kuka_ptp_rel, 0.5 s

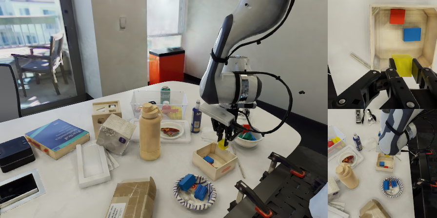R joints 5 28 -13 -146 36 171 51, 404 -114 126, -2 0 -100, 100 -8 -1, 28. Camera 44 529 639, 66 -59 -47, -65 -76 2

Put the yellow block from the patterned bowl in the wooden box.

PTP_REL {A1 -7.18, A2 7.33, A3 6.65, A4 3.53, A5 1.74, A6 5.26, A7 -3.33}
GRIP(0.0)
